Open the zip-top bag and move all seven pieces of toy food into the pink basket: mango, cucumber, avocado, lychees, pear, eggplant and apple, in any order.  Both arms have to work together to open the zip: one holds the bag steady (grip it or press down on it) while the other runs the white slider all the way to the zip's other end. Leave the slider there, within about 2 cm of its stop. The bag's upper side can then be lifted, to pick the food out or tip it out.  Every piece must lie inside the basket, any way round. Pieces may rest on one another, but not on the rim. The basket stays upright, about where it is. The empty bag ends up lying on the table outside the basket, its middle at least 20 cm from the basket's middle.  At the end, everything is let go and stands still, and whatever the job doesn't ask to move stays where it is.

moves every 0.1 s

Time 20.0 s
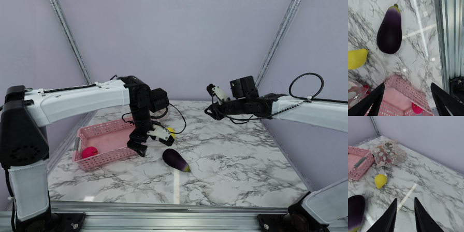C542 R544597370450559563579500562031 L480613329506599492467494406092

L548501508512512495500
L541500507510510495500
L539499506510511495500
L533497507509510495500
L532495510510509495500
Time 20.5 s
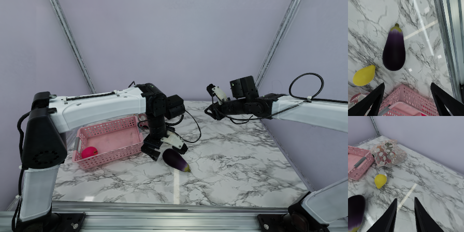C542 R544597370450559563579500562031 L492617326506600496456499410092

L529495508509508495500
L526495507508508496500
L522494507507507495500
L520492509507506495500
L517493508507505496500
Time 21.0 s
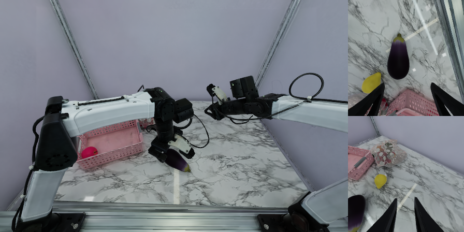C542 R544597370450559563579500562031 L499619326507600499449503414092

L518492508507505496500
L518493508507505496500
L518493507506505496500
L515492507505504496500
L512491508505503496500
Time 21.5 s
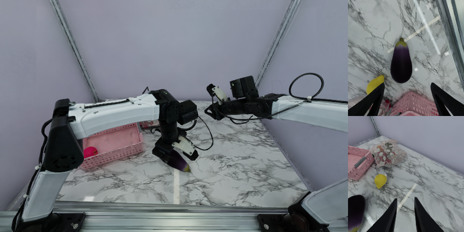C542 R544597370450559563579500562031 L503620326508600501447505416092

L509490509505502496500
L508490508505502496500
L507490508505502496500
L508490508505502496500
L507490507504502496500
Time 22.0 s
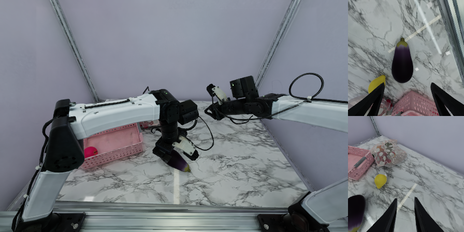C542 R544597370450559563579500562031 L503619326508600503446507416092

L506491506503502496500
L504495504502501497500
L501498501
hold
L499498499
